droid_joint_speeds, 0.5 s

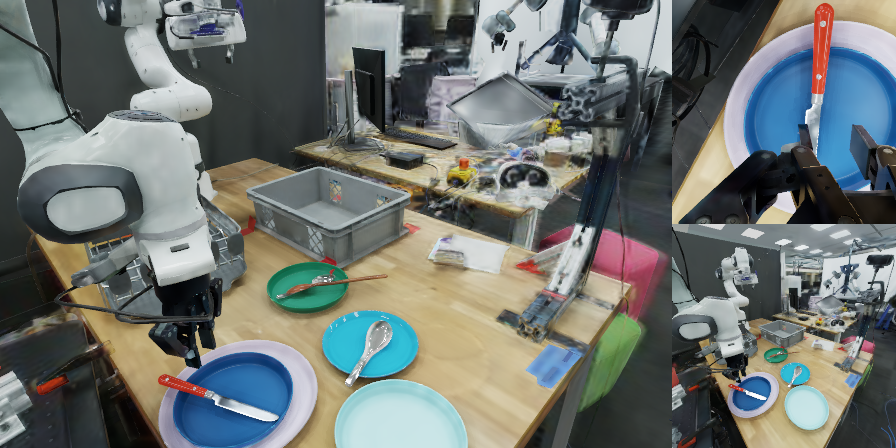R joints -7 2 2 -168 2 170 45, 326 -25 120, 0 0 -100, 78 62 0, 35. Camera 238 -531 540, 50 75 -43, 81 -58 -5

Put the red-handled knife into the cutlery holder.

[0.09, 0.30, -0.02, 0.00, -0.06, 0.31, 0.14, 0.60]
